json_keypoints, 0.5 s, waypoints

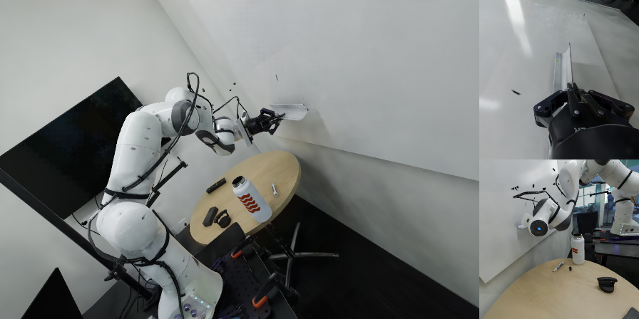R 641 298 331, 66 -75 -7, -15 -3 -99, 8. Camera 251 -608 654, 13 92 -36, 78 -32 -54
{"arm": {"points": [562.7, 388.3, 339.8, 643.4, 298.5, 344.8, 639.2, 297.6, 317.2]}}

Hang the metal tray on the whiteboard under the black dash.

{"arm": {"points": [586.6, 388.5, 358.8, 667.1, 300.1, 344.3, 660.1, 299.1, 325.6]}}
